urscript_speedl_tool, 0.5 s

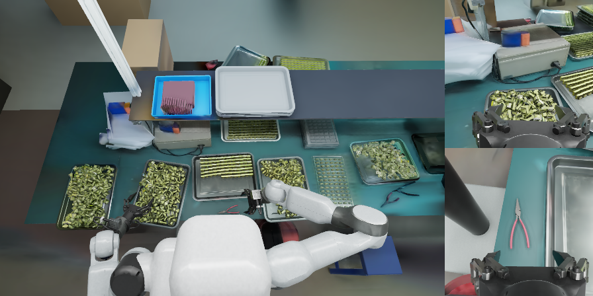R 134 1253 209, -39 92 -4, -16 -2 99, 89. L -360 1093 221, 22 58 79, 96 -1 -27, 89. Camera 1339, 1 92 40, 100 -2 0

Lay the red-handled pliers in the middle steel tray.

speedl(in_tool([0.025, -0.016, 0.021, 0.03, 0.05, -0.03]), a=5) # right
rq_move(0) # right
speedl(in_tool([0.000, 0.000, 0.000, 0.00, 0.00, 0.00]), a=5) # left
rq_move(0) # left
